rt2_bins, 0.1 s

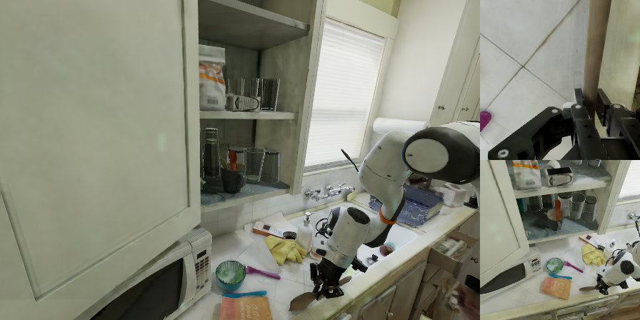R 380 -49 40, 18 13 -98, -92 38 -11, 14. Camera 228 572 688, 65 -71 -27, -73 -68 5

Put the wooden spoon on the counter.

0 128 128 126 128 128 128 255
